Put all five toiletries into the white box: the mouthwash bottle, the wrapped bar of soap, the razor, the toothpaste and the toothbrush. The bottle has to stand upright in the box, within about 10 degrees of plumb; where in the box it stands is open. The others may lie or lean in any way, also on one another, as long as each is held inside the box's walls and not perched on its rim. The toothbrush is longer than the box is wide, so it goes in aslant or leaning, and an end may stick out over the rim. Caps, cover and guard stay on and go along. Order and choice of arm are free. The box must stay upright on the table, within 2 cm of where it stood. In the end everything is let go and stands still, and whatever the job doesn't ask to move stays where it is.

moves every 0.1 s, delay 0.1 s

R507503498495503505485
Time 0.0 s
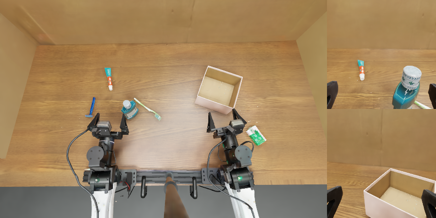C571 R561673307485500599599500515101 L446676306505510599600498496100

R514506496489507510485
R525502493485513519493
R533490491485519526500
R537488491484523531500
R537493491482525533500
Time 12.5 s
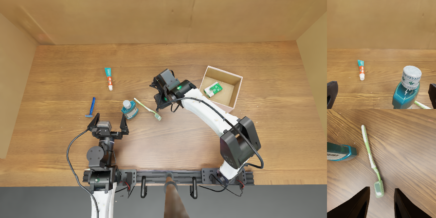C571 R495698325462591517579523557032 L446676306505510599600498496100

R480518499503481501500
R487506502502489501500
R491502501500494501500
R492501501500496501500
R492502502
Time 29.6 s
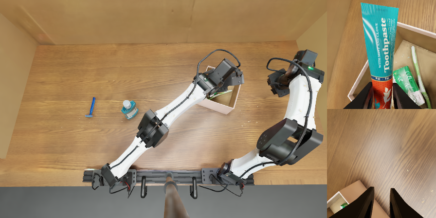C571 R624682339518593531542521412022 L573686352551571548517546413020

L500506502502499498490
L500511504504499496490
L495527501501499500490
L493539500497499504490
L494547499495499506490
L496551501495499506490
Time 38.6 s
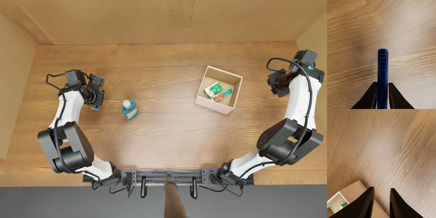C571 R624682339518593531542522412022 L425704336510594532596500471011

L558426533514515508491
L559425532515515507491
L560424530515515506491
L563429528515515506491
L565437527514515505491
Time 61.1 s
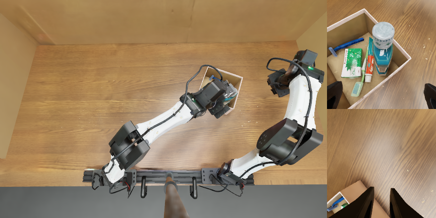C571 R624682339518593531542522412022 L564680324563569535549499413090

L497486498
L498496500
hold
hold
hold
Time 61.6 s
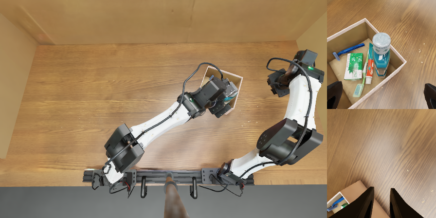C571 R624682339518593531542522412022 L564675323565567535548499412090

hold
hold
hold
hold
hold
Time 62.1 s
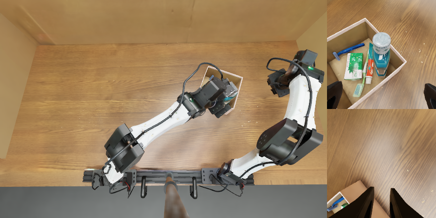C571 R624682339518593531542522412022 L564675323565567535548499412090

hold
hold
hold
hold
hold
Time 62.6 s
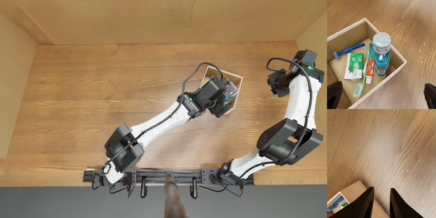C571 R624682339518593531542522412022 L564675323565567535548499412090

done
